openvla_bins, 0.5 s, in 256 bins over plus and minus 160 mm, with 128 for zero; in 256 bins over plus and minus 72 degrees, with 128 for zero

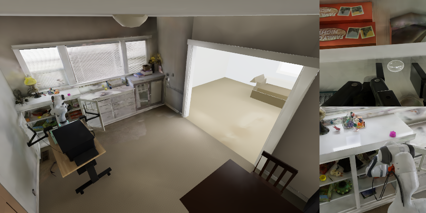R -2126 104 3369, -26 49 83, -87 25 -42, 35. Camera 1842, 0 -86 -51

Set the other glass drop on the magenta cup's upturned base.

128 128 128 128 128 128 101
